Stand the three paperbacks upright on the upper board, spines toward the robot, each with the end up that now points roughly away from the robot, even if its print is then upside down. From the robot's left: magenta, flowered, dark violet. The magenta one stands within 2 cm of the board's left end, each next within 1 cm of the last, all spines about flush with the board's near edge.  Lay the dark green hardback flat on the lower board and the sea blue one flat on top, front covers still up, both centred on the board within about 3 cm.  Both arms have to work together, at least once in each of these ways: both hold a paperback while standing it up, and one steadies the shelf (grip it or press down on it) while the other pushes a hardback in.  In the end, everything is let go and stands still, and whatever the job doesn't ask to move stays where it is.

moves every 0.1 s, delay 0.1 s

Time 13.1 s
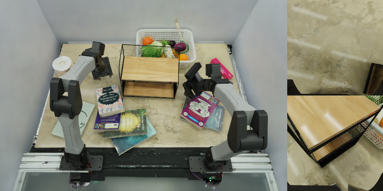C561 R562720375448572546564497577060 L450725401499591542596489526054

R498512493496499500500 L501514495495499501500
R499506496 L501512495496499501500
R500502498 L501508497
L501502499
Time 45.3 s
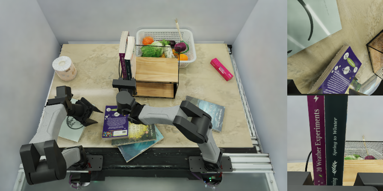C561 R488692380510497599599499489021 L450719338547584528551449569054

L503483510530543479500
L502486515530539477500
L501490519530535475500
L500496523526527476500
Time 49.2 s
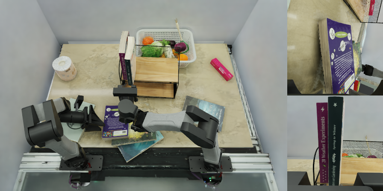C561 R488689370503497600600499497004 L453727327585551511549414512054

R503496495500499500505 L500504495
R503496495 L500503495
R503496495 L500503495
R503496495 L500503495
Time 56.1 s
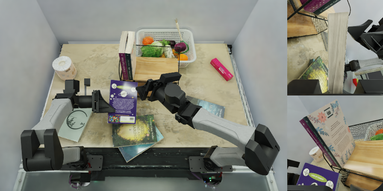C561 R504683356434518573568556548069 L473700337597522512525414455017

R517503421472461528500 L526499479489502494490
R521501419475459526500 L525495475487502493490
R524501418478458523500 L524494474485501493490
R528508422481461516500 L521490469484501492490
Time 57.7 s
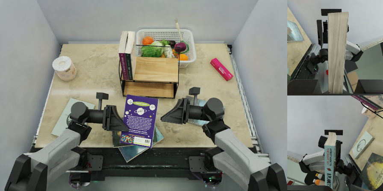C561 R522682320401498513504590543069 L489687311600496491493410457017

L502503509499494500490
L501501506500496500490
L501501504
hold
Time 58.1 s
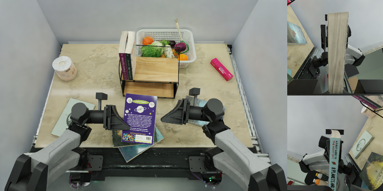C561 R522683320401498513504590543069 L490688313600496497495409459017

hold
hold
hold
R496499504
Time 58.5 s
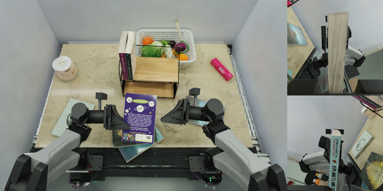C561 R522683320401498513504590543069 L490688313600496498495409458017

R493498508500502501500
R484497512
R477496513
R472495513
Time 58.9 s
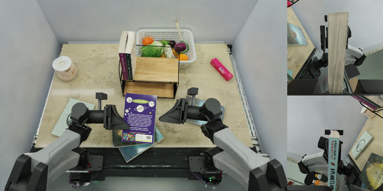C561 R518685321401499513505591541069 L490688313600496498495409458017

R470489513501503501500
R471484512503502502460
R473483511504502503460
R480485510503502502460
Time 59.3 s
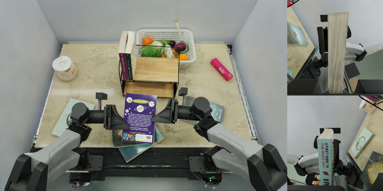C561 R510685321401500512504592540033 L490688313600497498496409459017

R486488510502502501467 L499498499
R491493511501503501483 L499496498
R491493511501503501484 L500496498
R492493511501503501484 L500496498
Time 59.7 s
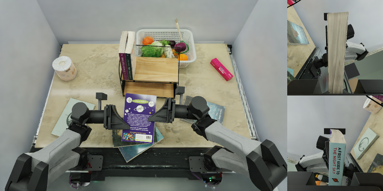C561 R509684321401499510503592540017 L490689314600497498497408460017

R492493510501503501484 L500496498
R493494510503503500490 L501496498503501499490
R493494510504503499490 L502497499505501499490
R495492511512503498490 L504496503513500499490
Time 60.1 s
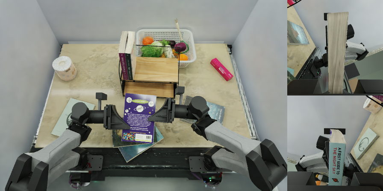C561 R509684321401499510503592540017 L490689314600497498497408460017

R496490511519502498490 L506495506520500498490
R499483512528502498490 L509491510529500498490
R501477513535502499490 L511486514535500497490
R503470514540502500490 L513480518540499496490
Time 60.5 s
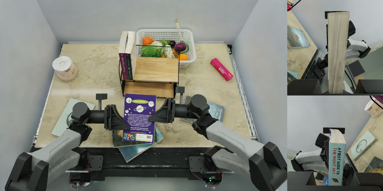C561 R509683322400501509506582556017 L491690315600497496496418443017

R504468514542502500490 L513479520542499495490
R504467514543501500490 L514478521543498495490
R504466513544501500490 L514477521543498495490
R504465512544500500490 L514476522543498495490
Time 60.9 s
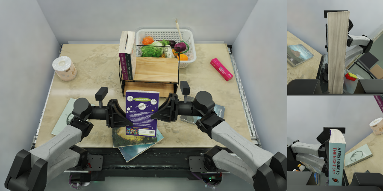C561 R512678323400501509508560579017 L493687319600496495493440420017

R504464511544500500490 L514474522544498495490
R504464510543500500490 L514473522542498495490
R504463508541499501490 L514472521540498495490
R503466507534499502490 L512474517532499495490
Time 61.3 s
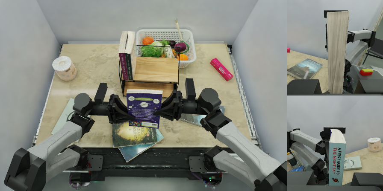C561 R514672325400501509509527596017 L496683324600495493492473404017

R501467505527499503490 L510476514525499496490
R499472504518499503490 L508481509517499497490
R498475502513499503490 L507483506512499497490
R498478502509499503490 L507485504508499497540
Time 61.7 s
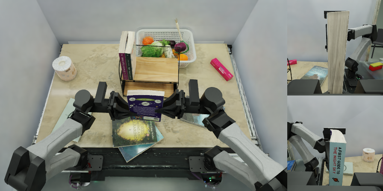C561 R515669326400499508508506599017 L497680327600495493492494400017

R498478501507499503490 L507486503506500498540
R498478501506499503490 L506487503505500498537
R498478501506499503490 L502491506503498498515
R498479500506499503490 L501497504
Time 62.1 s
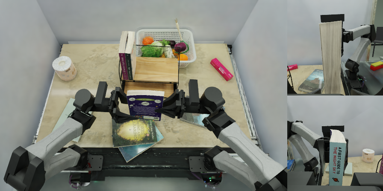C561 R515668327400499508508505600017 L499677327599493491491500400060

R499484500505499502490 L501499503
R499491499503499501490
R499496499
R500499500 L497503498499501502500
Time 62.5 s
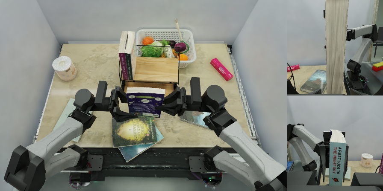C561 R515664327400497508508501600017 L499677328599493493493500400058

L495507496498502504500
L485509495498503507500
L476506494500504508500
R502501504500505500490 L471497495505503507500
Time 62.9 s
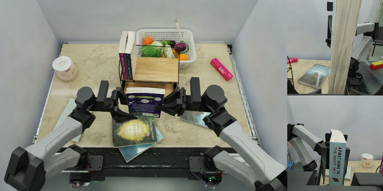C561 R514664327400497508508501600017 L496681328600501494494488401058

R504503509498511500490 L470491496510504505500
R511504517498523500490 L474489498512503503500
R518504524499534500490 L477490501514501502500
R523503531501541501490 L476496506511493506512
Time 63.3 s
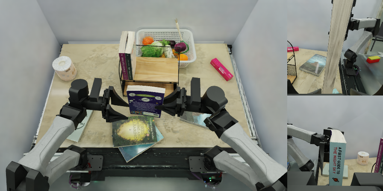C561 R516664328402498517517502599017 L488681328599510494496485401058

R526505540502546502490 L474500511509485510512
R525510548500547501490 L466506519509475515506
R523515552497548500490 L459513524507467520500
R518515553496548500490 L450519530503462524500
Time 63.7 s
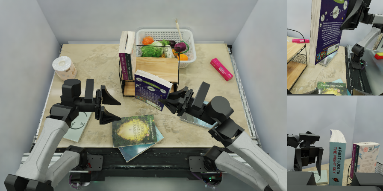C561 R519658335414492550550499586017 L479682329597522510514486402070

R514513551496547501490 L443522534500460526500
R506512544496546501490 L437522538497461526500
R502508536496545501490 L434521537495463525500
R493508523496538500490 L445515531496472520500
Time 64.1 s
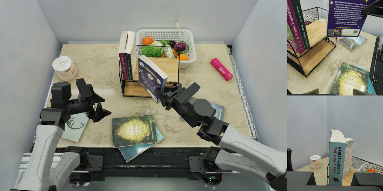C561 R514662347442494581581500559017 L461687339574547548557494418070

R489509513497532500490 L457510523496480515500
R494509506498523499490 L474508512497488509500
R499509502498515498490 L485504505499493505500
R507504503499511499490 L492502501500497502500
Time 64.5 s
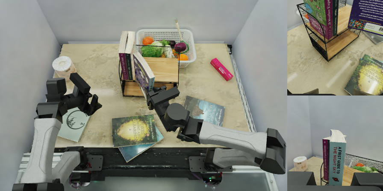C561 R507666349458496591591500542017 L452690345560557556569498428070

R508498503500507501490 L495501500
R506496502500505502490 L496501499
R505497501500504501490 L497501499
R504498501500503501490 L497501499
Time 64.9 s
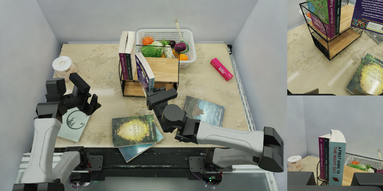C561 R508666349463497593593499537017 L450690346559557557570499429070

R503499501 L499501498
R502500500
hold
hold
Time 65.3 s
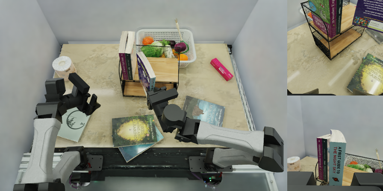C561 R509666349465496594594500535017 L450690346558557558571500429070

hold
hold
hold
R500500507500506501490
R501501514500513501490
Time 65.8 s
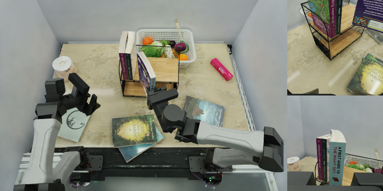C561 R509665350467496594594501533017 L450690346558557558571500429070

R494509525499521498490
R488517533498527495490
R485520538498527494490
R487520540497525494490
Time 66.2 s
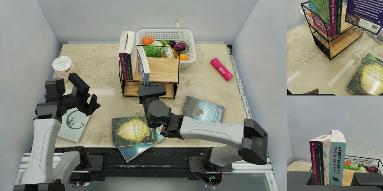C561 R501668359487496599599500513017 L450690346558557558571500429070

R492514540498523496490
R495508542499522498490
R495507537500517499490
R495508533499512498490
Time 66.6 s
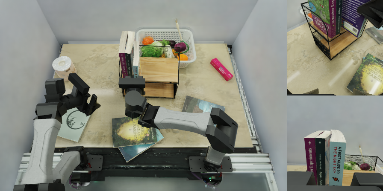C561 R495672370505497600600498495017 L450690346558557558571500429070

R499509527499508498490
R501508523499505498490
R503507516499503498490
R503507512
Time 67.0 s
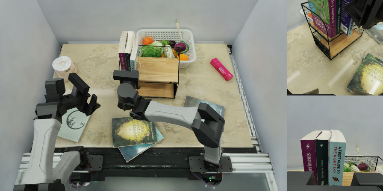C561 R493673377513497599599498487017 L450690346558557558571500429070

R504507510
R505507509
R505507508
R505507508499501497490
R505507508499501497490
R505507508499501497490
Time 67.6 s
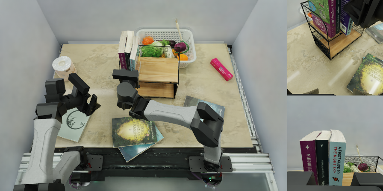C561 R493673378514497599599498486017 L450690345558557558571500429070

R504506507
R501505504
R498502500
R497501498
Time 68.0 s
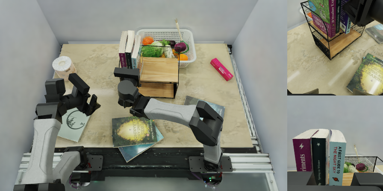C561 R495674380516498599599497483017 L450690345558557558571500429070

R497501498
R498501498
R498501498
R499501498
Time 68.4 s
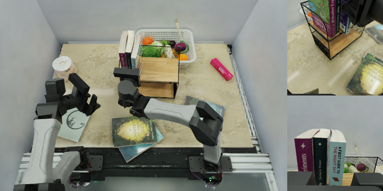C561 R495674380515498599599496484017 L450690345558557558571500429070

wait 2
R501501500
R501502499
R501504499500500500525
R501505499500500500525
R501506499500500500522
R502507499
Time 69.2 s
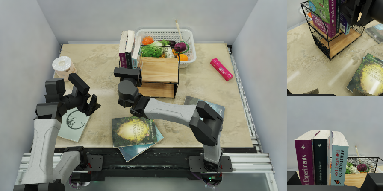C561 R494674380515497599599498485041 L450690345558557558571500429070

R502508498
R502508497
R501508491499499498521
R500508485499497498521
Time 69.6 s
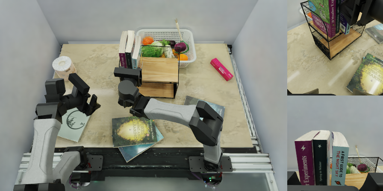C561 R494674380515497599599498485046 L450690345558557558571500429070

R498507476499495498510
R498501470499494500500
R500497470501494502500
R502497473501495504500
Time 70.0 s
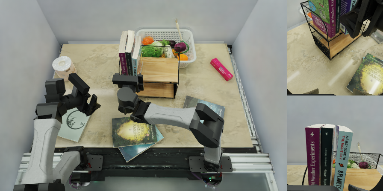C561 R492677372508498600600496491062 L450690345558557558571500429070

R504510482501497503500
R505521489
R507529495499500498460
R507534497498501496460
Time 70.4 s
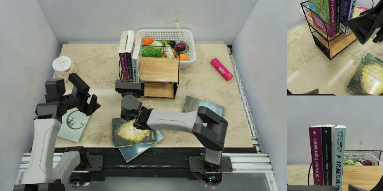C561 R492679369506496600600501494054 L450690345558557558571500429070

R505530498498501496462
R504527499498501495484
R503523499498501495505
R503519499498501495500
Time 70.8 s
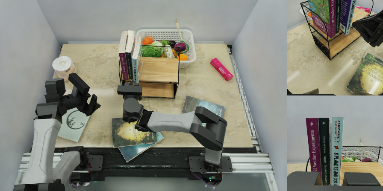C561 R493683368506496600600501494009 L450690345558557558571500429070

R503517499498501496500
R503517499498501496500
R502517499498501496500
R502517499498501496500
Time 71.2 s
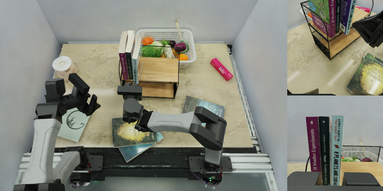C561 R493684368506496600600500494007 L450690345558557558571500429070

R502514500498501496500
R502509500
R502503500
hold
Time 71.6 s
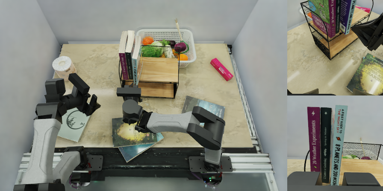C561 R493687368506497600600496494007 L450690345558557558571500429070

hold
R502500502
R503500505
R504499510500503500500
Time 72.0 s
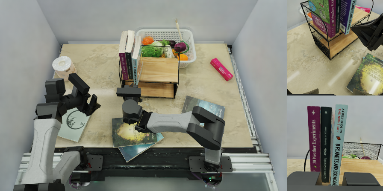C561 R493688368506498600600496494007 L450690345558557558571500429070

R505498515500504500500
R504497521500505501500
R502493524501506502500
R498486524502505505500
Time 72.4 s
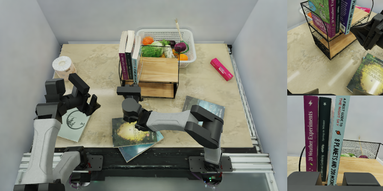C561 R495691371509499600599492491007 L450690345558557558571500429070

R496483523502505505500
R496484521502504505500
R497485519503504505500
R498486514503503505500
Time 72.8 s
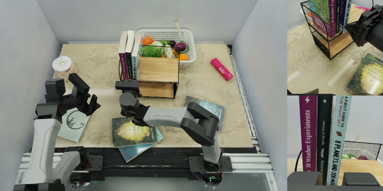C561 R494690376513499599599492487007 L450690345558557558571500429070

R499487511502502504500
R499486509502502503500
R499485508502502504500
R500486509502502504500
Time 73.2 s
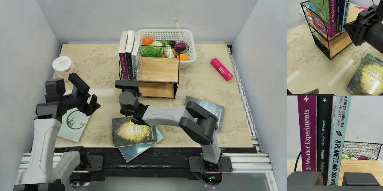C561 R494691377513499599599493487007 L450690345558557558571500429070

R500486508502501504500
R500487507502501503500
R499491504
R499494501
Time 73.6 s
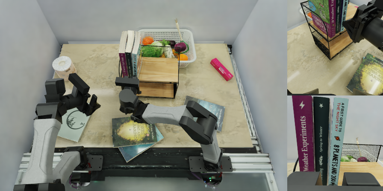C561 R494688380515498599599496485007 L450690345558557558571500429070

hold
hold
hold
hold
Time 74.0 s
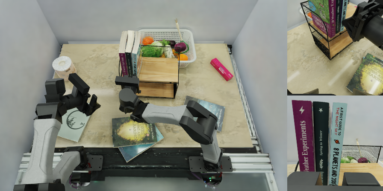C561 R494687380515498599599497485007 L450690345558557558571500429070

hold
R499501493500498500500
R498501486500497500500
R497508466497492494540 L499501500498498500500
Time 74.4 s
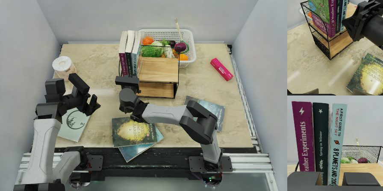C561 R494687380515497599599497485007 L450690345558557558571500429070

R499515447494488488540 L498502500496496500500
R503521427491482480528 L501510499488488499500
R507520420490479477507 L504517499480481499500
R514524421491478474500 L513526499471473500500
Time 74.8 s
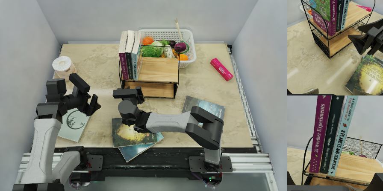C561 R495694364503504600597476498050 L451692345557560556573495432070

R516528424491478473500 L518531501466467502500
R518535426492477470500 L525531507468461505500
R518538429493476469500 L528526514474456509500
R518536433494476469500 L535523525484453512500
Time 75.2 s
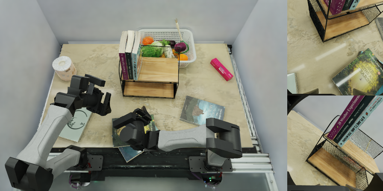C561 R501705336482519596574438526050 L462706342539584538588478458070

R517535437495476468500 L541522533491451513500
R514531441497477468500 L550527538500455513500
R511529443499477468500 L556530541506459512500
R505529443501478467500 L548532534509470509500
